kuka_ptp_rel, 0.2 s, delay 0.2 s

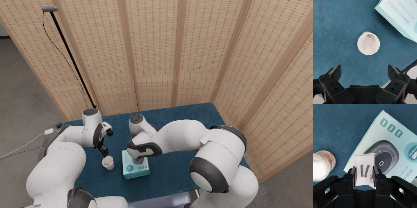R joints 23 3 20 -138 0 141 137, 363 87 155, 1 2 -100, -66 75 1, 27. L joints 3 -27 6 -156 12 122 0, 332 327 216, -13 10 -99, -69 -73 2, 84. Camera -123 10 1106, 68 -4 -73, -6 -100 -1

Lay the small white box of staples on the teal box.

R: PTP_REL {A1 0.23, A2 1.29, A3 -0.23, A4 -0.29, A5 -0.87, A6 1.56, A7 0.44}
R: GRIP(0.0)
L: PTP_REL {A1 -0.39, A2 0.10, A3 0.65, A4 0.19, A5 -0.06, A6 -0.20, A7 0.65}
L: GRIP(85.0)
